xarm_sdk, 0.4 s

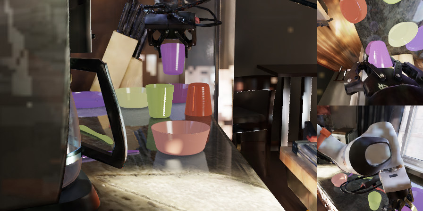R 404 -405 151, -9 -44 -89, 99 -17 -1, 75. Camera 479 1007 271, -2 -98 -19, -100 2 0
arm.set_servo_cartesian([404.3, -404.8, 150.8, -179.4, 26.8, 80.4])
arm.set_gripper_position(721)

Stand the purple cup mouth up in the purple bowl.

arm.set_servo_cartesian([396.4, -457.6, 135.5, -179.9, 36.8, 74.3])
arm.set_gripper_position(329)
